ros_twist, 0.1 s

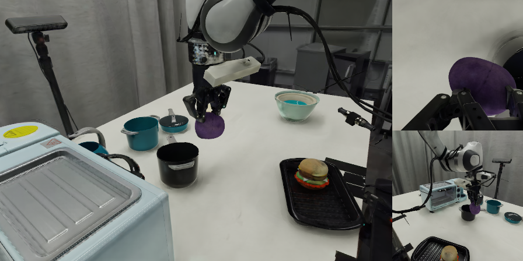R 611 -40 147, 2 -6 -100, 37 93 -5, 38. Camera 294 501 445, 49 -74 -45, -84 -54 -3

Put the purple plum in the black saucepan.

twist: {linear: {x: 0.065, y: 0.105, z: 0.000}, angular: {x: 0.04, y: -0.01, z: -0.23}}
gripper: {position: 0.038}
